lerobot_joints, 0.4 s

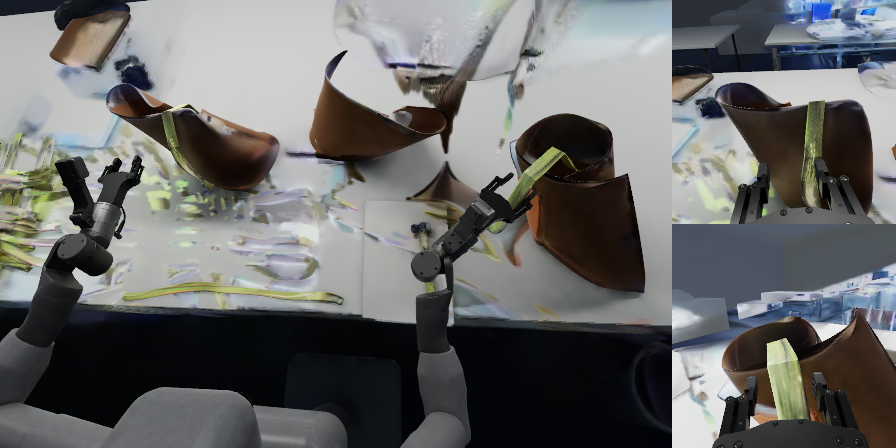R joints 12 17 -4 -101 12 17 -56, 528 -474 304, 63 -76 17, -77 -64 0, 52. L joints -52 82 46 -109 -94 17 32, 588 408 370, 98 8 -20, 9 -100 0, 44. Camera 151 -209 1021, 38 15 -91, 5 -99 -15
{"right_j1.pos": 11.9, "right_j2.pos": 17.2, "right_j3.pos": -4.0, "right_j4.pos": -101.3, "right_j5.pos": 11.9, "right_j6.pos": 16.8, "right_j7.pos": -55.5, "right_grip.pos": 72, "left_j1.pos": -52.2, "left_j2.pos": 81.8, "left_j3.pos": 46.3, "left_j4.pos": -108.5, "left_j5.pos": -93.8, "left_j6.pos": 17.0, "left_j7.pos": 31.6, "left_grip.pos": 61}

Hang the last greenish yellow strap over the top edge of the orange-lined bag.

{"right_j1.pos": 11.3, "right_j2.pos": 16.9, "right_j3.pos": -4.1, "right_j4.pos": -103.8, "right_j5.pos": 12.1, "right_j6.pos": 19.0, "right_j7.pos": -55.9, "right_grip.pos": 73, "left_j1.pos": -52.2, "left_j2.pos": 81.8, "left_j3.pos": 46.3, "left_j4.pos": -108.5, "left_j5.pos": -93.8, "left_j6.pos": 17.0, "left_j7.pos": 31.6, "left_grip.pos": 62}
